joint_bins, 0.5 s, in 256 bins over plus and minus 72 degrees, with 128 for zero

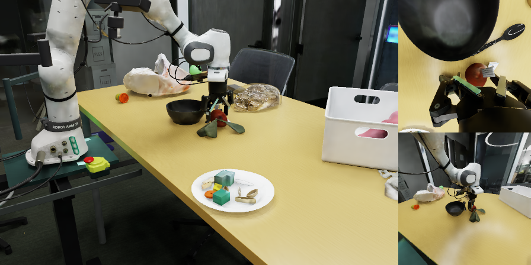R joints -15 19 -7 -120 3 139 61, 543 -212 37, 0 0 -100, 100 9 0, 84. Camera -214 -1319 540, 48 79 -39, 85 -52 -1

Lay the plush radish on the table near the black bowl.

128 128 128 128 128 128 128 97
